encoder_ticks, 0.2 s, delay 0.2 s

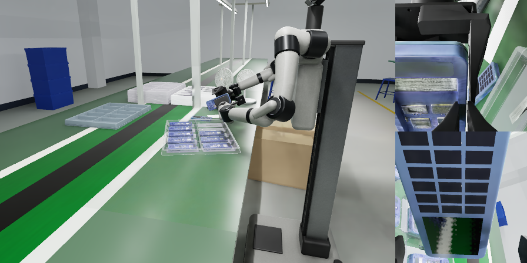R joints -10 56 -24 -87 -34 -67 1, 413 -153 159, 27 96 -13, 42 1 91, 78. L joints -5 33 -43 -107 -48 -31 -12, 373 -110 144, 24 -96 -15, -41 4 -91, 5. Camera 130 1278 477, 25 -91 -32, -96 -26 0
1931,2684,1776,1058,1659,1284,2058,78,1988,2426,1561,832,1501,1698,1912,5

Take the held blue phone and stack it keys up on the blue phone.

1960,2686,1799,1009,1685,1317,2016,79,1991,2416,1564,835,1509,1689,1926,0
